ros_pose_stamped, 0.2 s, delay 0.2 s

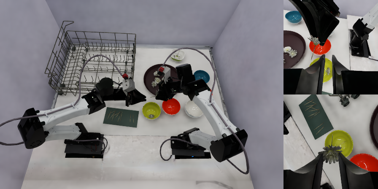R 199 -113 221, 22 73 -64, 80 -51 -31, 30. L 159 -34 264, 12 -99 -8, -99 -13 9, 13. Camera -199 -21 976, 47 0 -88, 4 -100 2
right_pose: {position: {x: 0.1988, y: -0.1128, z: 0.2214}, orientation: {x: -0.823, y: -0.380, z: -0.281, w: 0.316}}
right_gripper: {position: 0.0301}
left_pose: {position: {x: 0.1590, y: -0.0344, z: 0.2641}, orientation: {x: 0.570, y: -0.462, z: 0.488, w: 0.472}}
left_gripper: {position: 0.0127}

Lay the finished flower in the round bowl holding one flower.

right_pose: {position: {x: 0.2000, y: -0.1070, z: 0.2092}, orientation: {x: -0.721, y: -0.511, z: -0.311, w: 0.350}}
right_gripper: {position: 0.0240}
left_pose: {position: {x: 0.1464, y: 0.0032, z: 0.1925}, orientation: {x: 0.694, y: -0.415, z: 0.440, w: 0.390}}
left_gripper: {position: 0.0130}
